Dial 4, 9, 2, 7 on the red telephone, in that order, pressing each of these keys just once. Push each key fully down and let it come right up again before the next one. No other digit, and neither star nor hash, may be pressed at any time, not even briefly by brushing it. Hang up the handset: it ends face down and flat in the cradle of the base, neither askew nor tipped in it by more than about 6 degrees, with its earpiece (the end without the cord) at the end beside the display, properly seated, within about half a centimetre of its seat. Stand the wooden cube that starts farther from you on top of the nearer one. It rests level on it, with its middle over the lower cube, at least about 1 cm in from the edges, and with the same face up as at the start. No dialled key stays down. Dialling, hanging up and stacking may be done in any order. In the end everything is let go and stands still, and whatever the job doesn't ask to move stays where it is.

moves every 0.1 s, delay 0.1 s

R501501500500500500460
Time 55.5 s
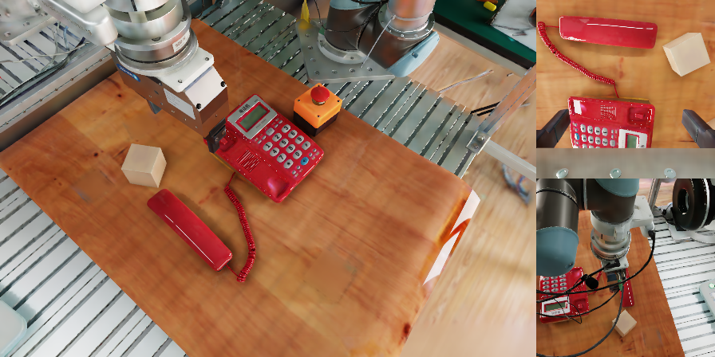C561 R471614332501600501580500440108

R501501501500500500460
R502502501500500500460
R502502501500500500460
R502501501500500500460
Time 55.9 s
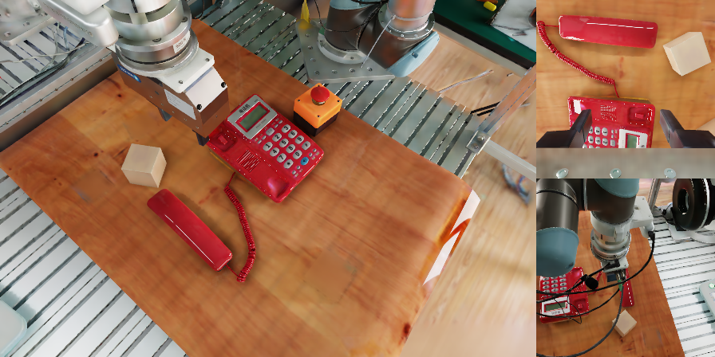C561 R471614332502600501580500440058

R501500500500500500460
R501500500500500500466
R500500500500500500479
hold
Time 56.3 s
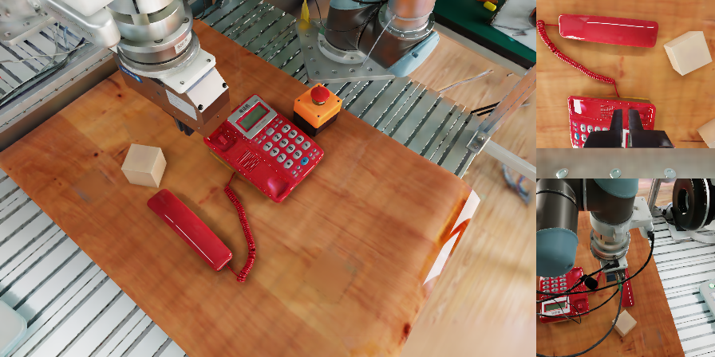C561 R472615332502600501580499440003

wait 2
R504504501
R515514504501501502500
R531530508502501503500
R548547515504501505500
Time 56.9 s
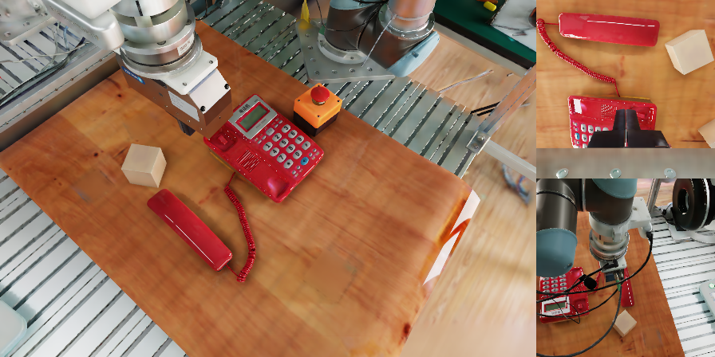C561 R473616332501600502580500440000

R564564524505502507500
R575575533506502508500
R579581541506502509500
R577580546505502509500
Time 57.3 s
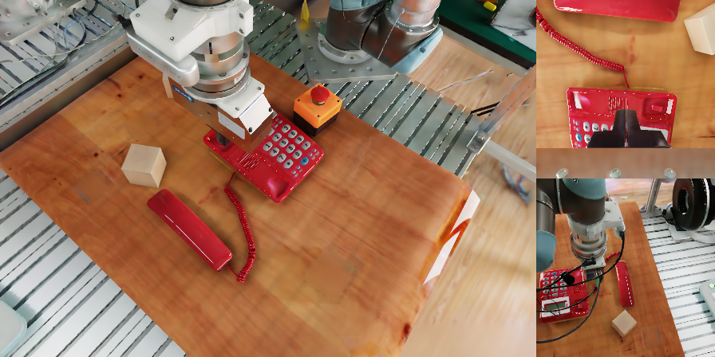C561 R487629337497600505579506439000

R568572545504502508500
R552556538503502507500
R534537526502501505500
R520522516501501503500
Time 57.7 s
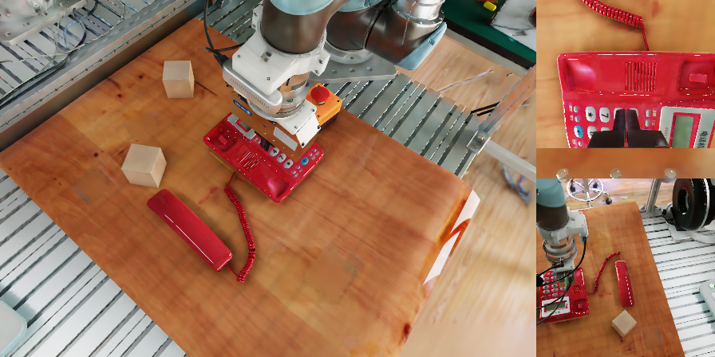C561 R504647348490599509577514438000

R510511509
R504505504
R502502502
hold
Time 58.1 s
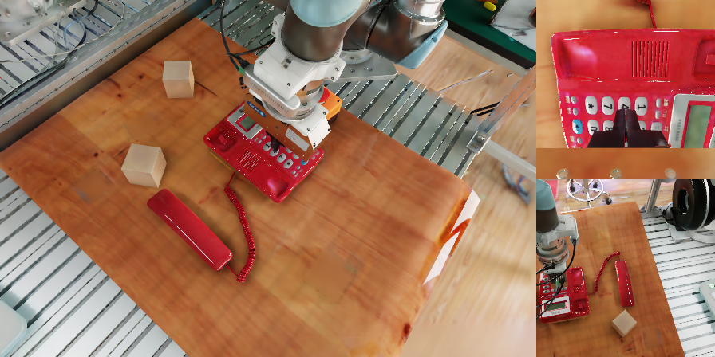C561 R507651351488599510577515438000

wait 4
R499501500
R499502500
R499502500
R500503500
R500504500
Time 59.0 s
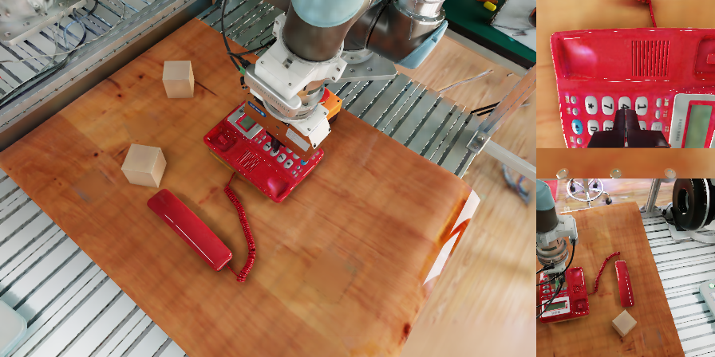C561 R507651351488599510576516437000

R500504500
R500505500
R500504500
R500504500
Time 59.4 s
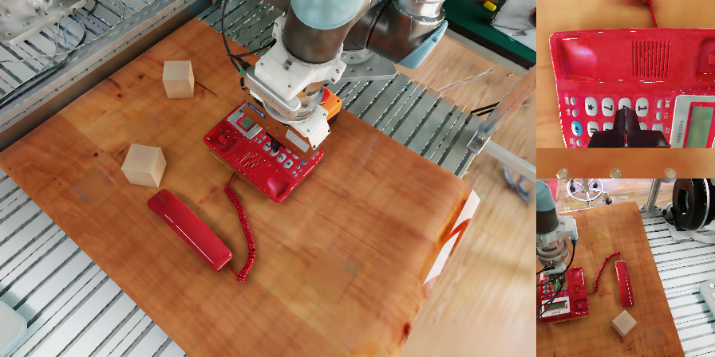C561 R507652351488599510576516437000

R500504500
R500503500
R500504500
R500504500
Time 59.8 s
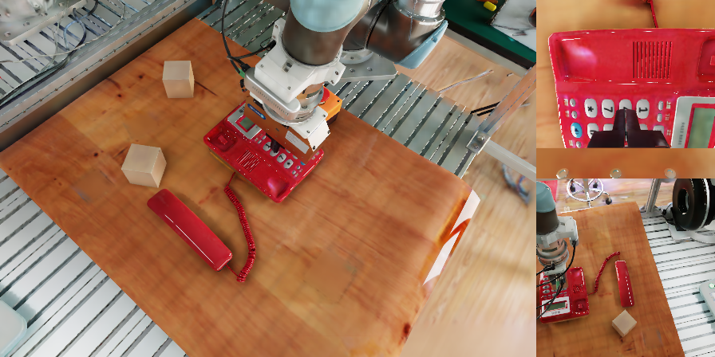C561 R507652350488599510576516437000

R500504501
R500504501
R500504501
R500504500
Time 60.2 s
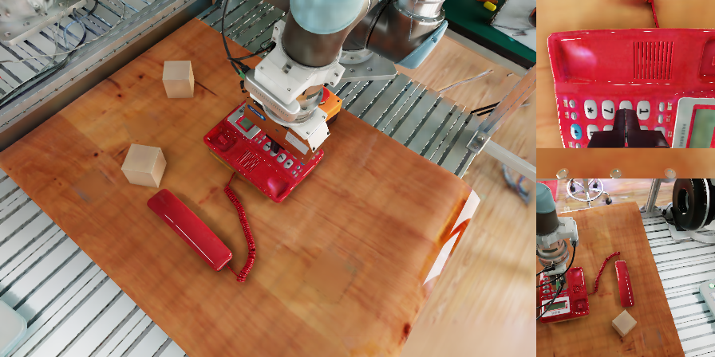C561 R507653350488599510576516437000

R500505500
R500504500
R500504500
R500504501
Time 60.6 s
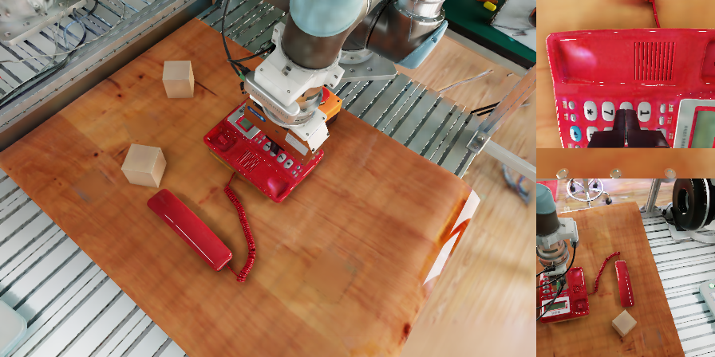C561 R507654350488599510576516437000

R501503501
R501504501
R500504500
R500503500
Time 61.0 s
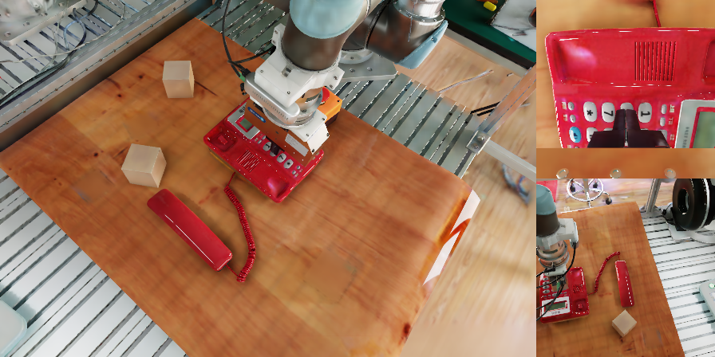C561 R507655351488599510576516437000

R500504500
R500504500
R500504500
R500505500
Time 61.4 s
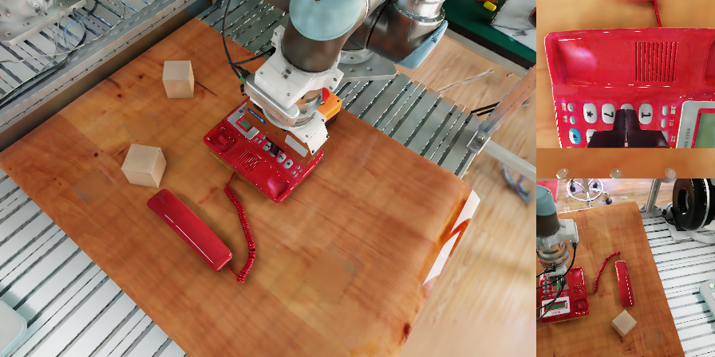C561 R507655350488599510576516437000

R500504501
R501504501
R500500500
hold
R500499500
R501498500
R501497500
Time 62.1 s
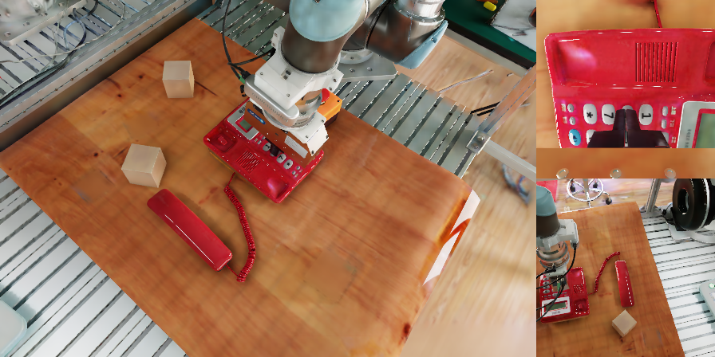C561 R507655350488599510576516437000

R501498500
R501493500
R500489500
R500489500
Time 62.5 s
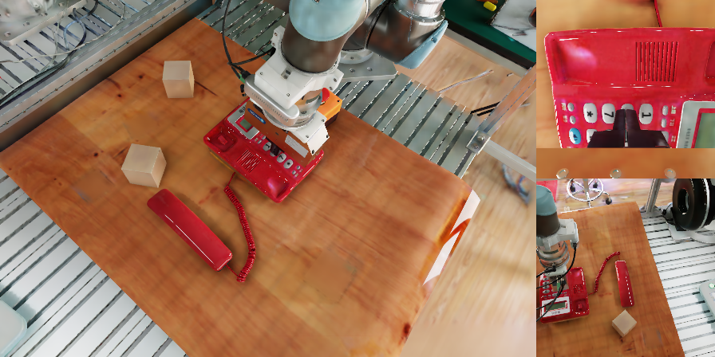C561 R507655351488599510576516438000

R500491500
R500494500
R500496500
R500498499
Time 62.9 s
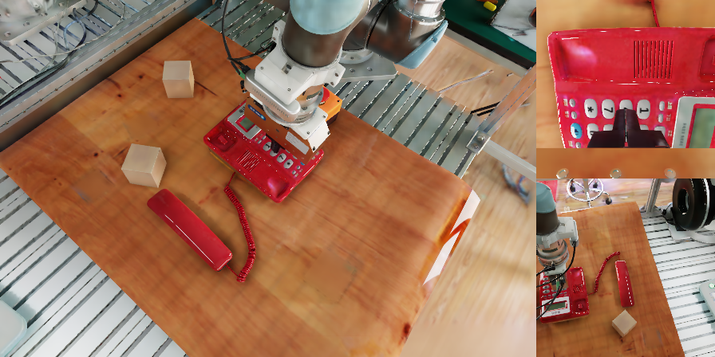C561 R507653351488599510576516438000

hold
hold
hold
R514502509
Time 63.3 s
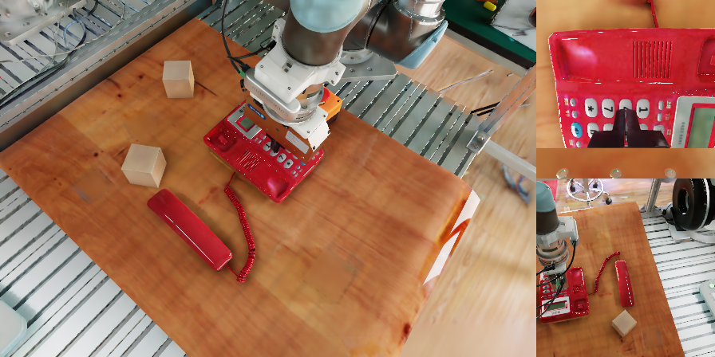C561 R507652350488599510576516437000

R540505527
R552508537
R546508533
R533506524
R519505515
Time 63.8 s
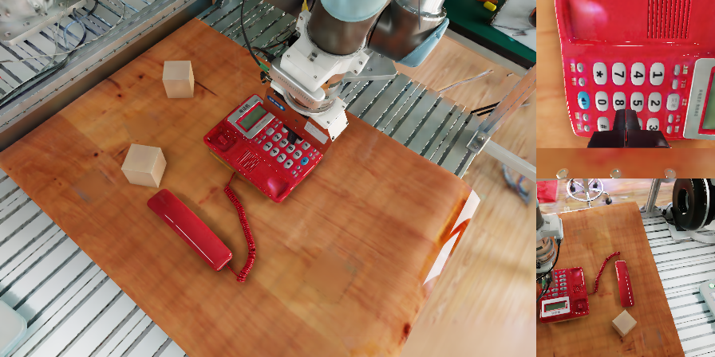C561 R517653357488599510576516437000

R510503508
R505502504
R503502503
R502502502
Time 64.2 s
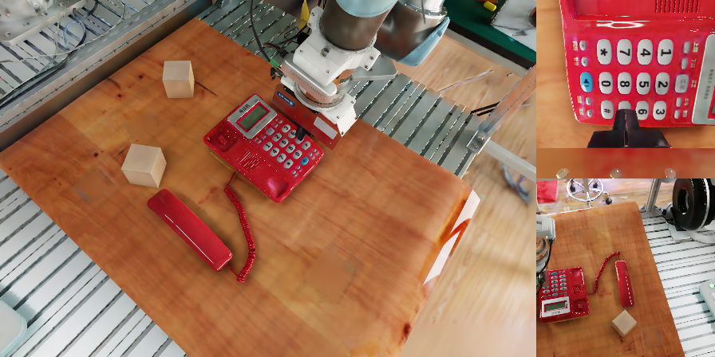C561 R520654359488599510576516437000

R501501501
hold
hold
hold
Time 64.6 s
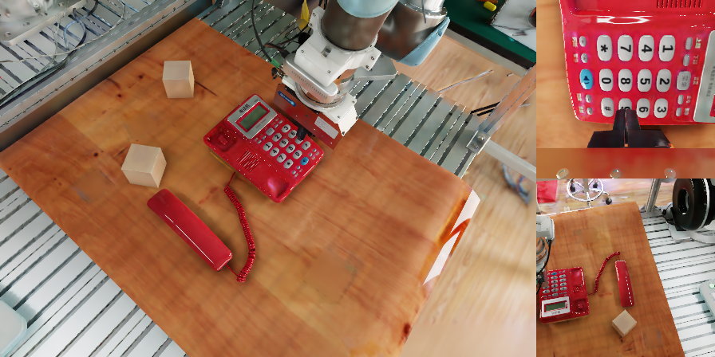C561 R520654360488599510576516438000

hold
R499501499
R499502499
R499502499
R499502499
R500503500
R500503500
R500504500
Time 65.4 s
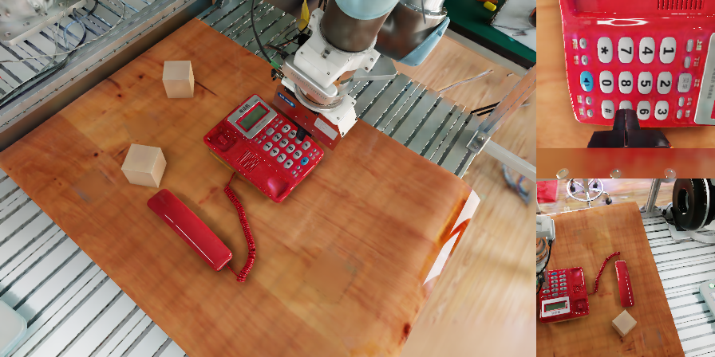C561 R520655360488599510576516437000

R500503500
R500504500
R500504501
R500503501
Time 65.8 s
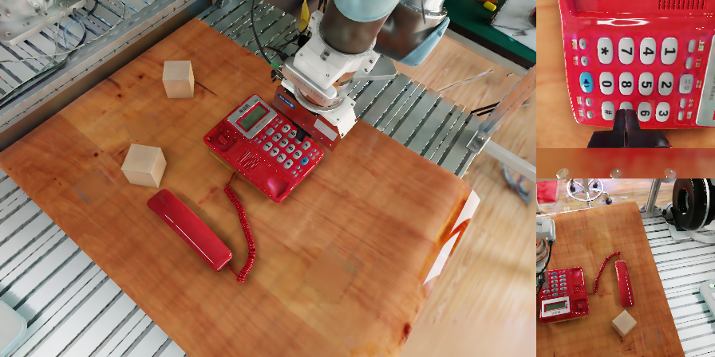C561 R520655359488599510576516437000

R500503501
R500504501
R500503500
R500503500
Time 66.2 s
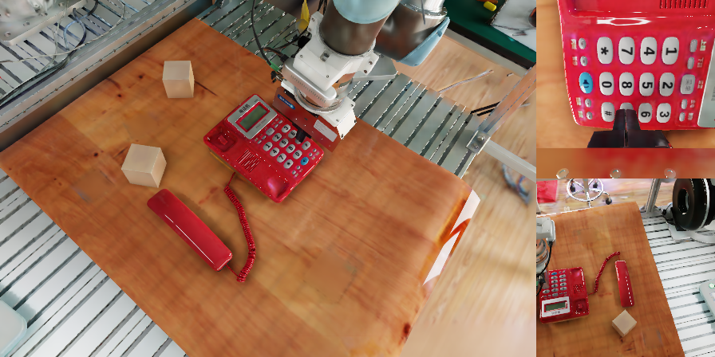C561 R520656360488599510576516437000

R500503500
R500504500
R500500500
hold
R500499500
R501498501
R501497501
R501496501
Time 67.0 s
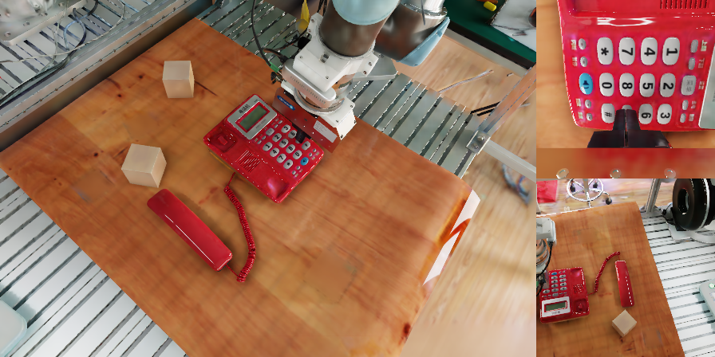C561 R520656359488599510576516437000

R501496501
R501496500
R500492499
R500487499
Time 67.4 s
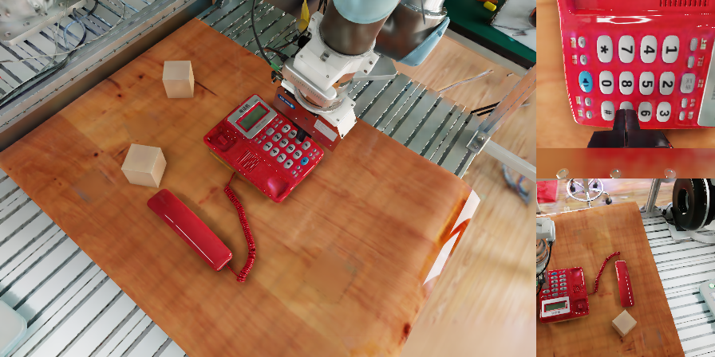C561 R520656360488599510577516438000

R500488499
R500490499
R500494499
R500496500
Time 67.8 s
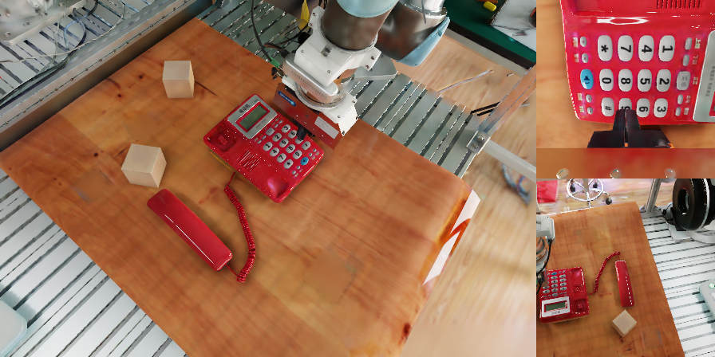C561 R520654360488599510577516438000

R500498500
hold
hold
hold
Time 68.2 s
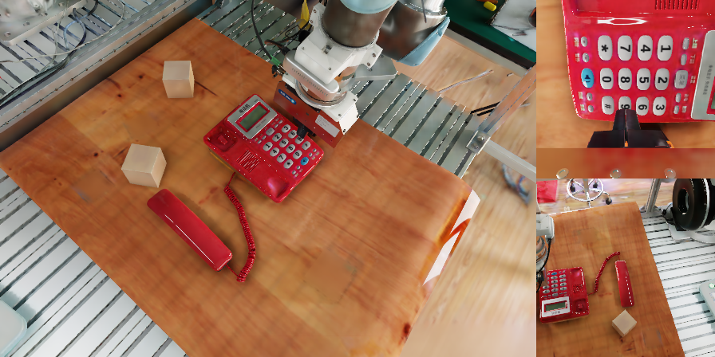C561 R520653360488599510576516437000

R488500499
R465500499
R452499499
R457499499
R469500500
R481500500
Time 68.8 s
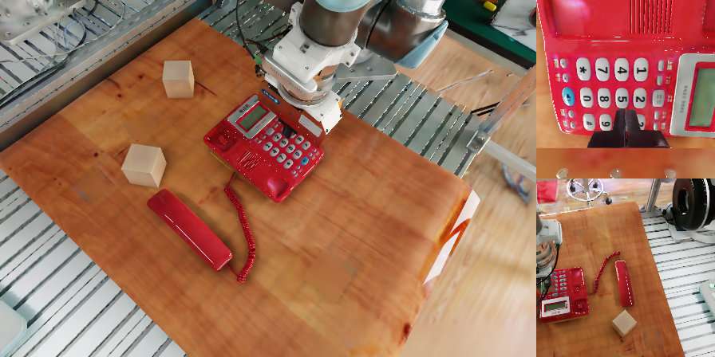C561 R512652359488599510576515437000

R490501500
R495501500
R497501500
hold
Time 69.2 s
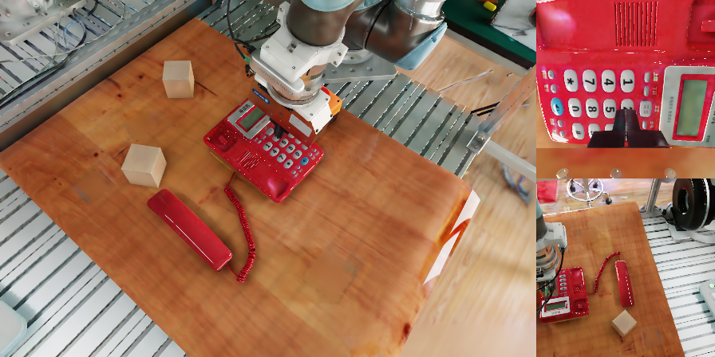C561 R509652359488599510576516437000

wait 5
R501501500
hold
R501502501
R501503501
R501504501
R501504501
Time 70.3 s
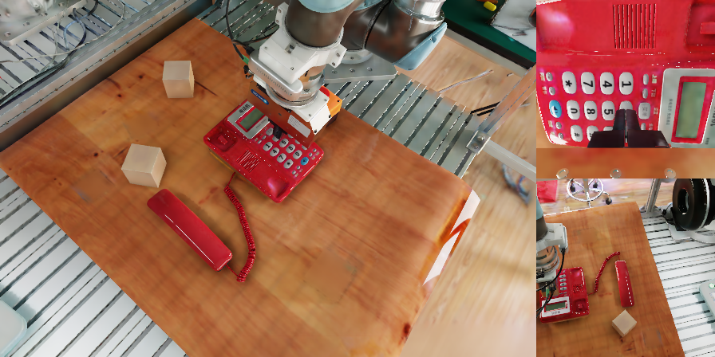C561 R508653359488599510576516438000

R501504501
R500504501
R500505501
R500504500
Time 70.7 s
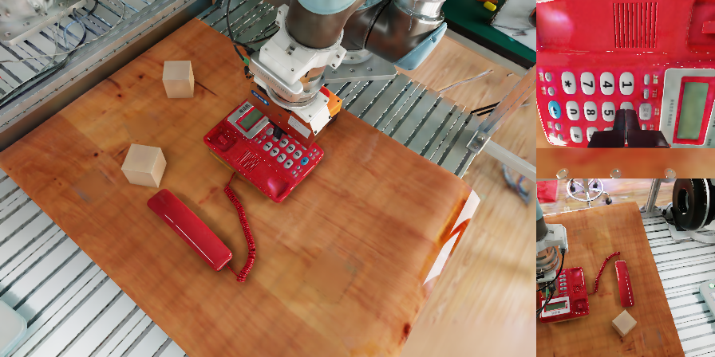C561 R508653359488599510576516437000

R500504500
R500504501
R500504501
R501504501
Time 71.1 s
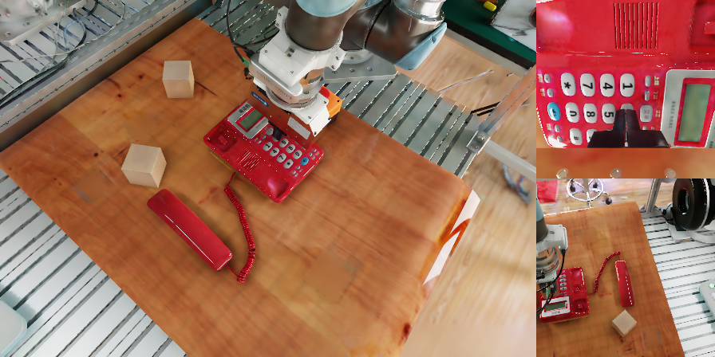C561 R508654359488599510576516437000

R501505501
R501504501
R501504501
R500500500
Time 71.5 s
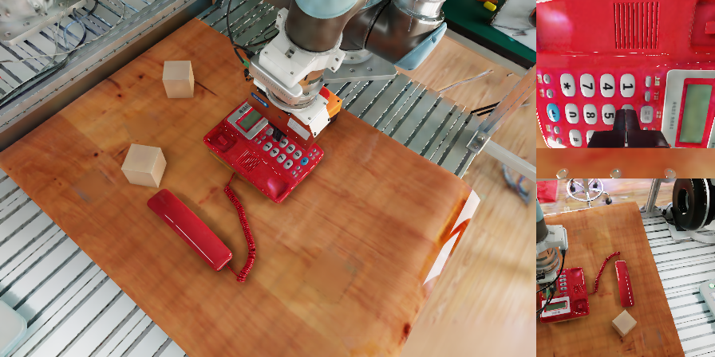C561 R508655359488599510576516437000

hold
R500499500
R501498500
R501497500
R501498500
R501493500
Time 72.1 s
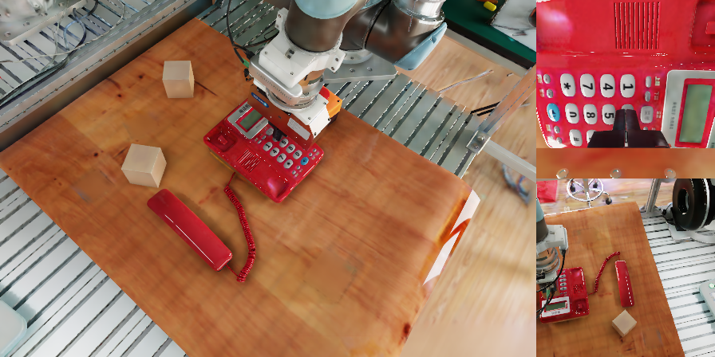C561 R508654359488599510576516438000

R500489500
R500489500
R500491500
R500494500
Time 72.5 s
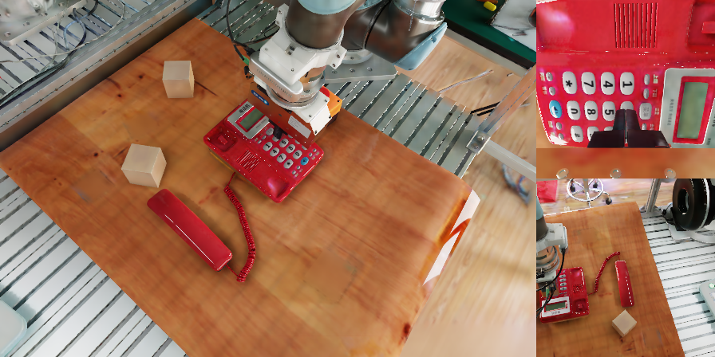C561 R509653359488599510576516438000

R500497500
hold
hold
hold
